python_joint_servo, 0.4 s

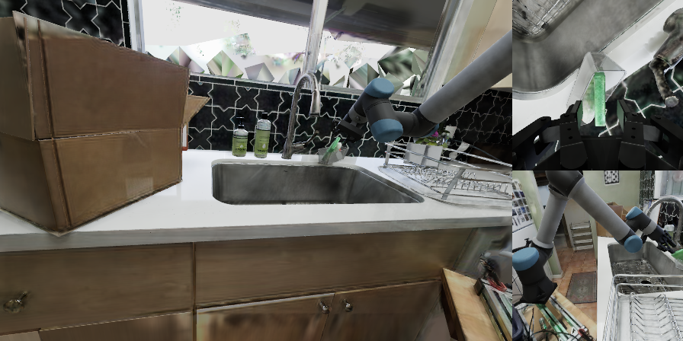R joints -169 -56 106 -185 -99 218, 705 230 383, 72 -2 -69, 37 86 36, 42. Camera -173 650 511, 94 -7 -33, -4 -99 10
arm.servo_j([-2.954, -0.983, 1.843, -3.227, -1.732, 3.809])
arm.gripper.move(0.042)

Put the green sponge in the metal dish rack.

arm.servo_j([-2.968, -0.881, 1.760, -3.247, -1.722, 3.800])
